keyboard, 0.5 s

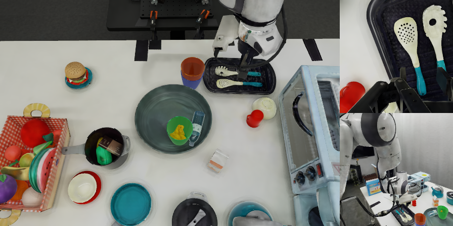R 240 687 502, 6 100 -4, 33 2 94, 48. Camera 756, -1 89 45, 100 1 0

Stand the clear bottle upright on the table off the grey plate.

> a77 r18 s65 i3 e35 l8 x1
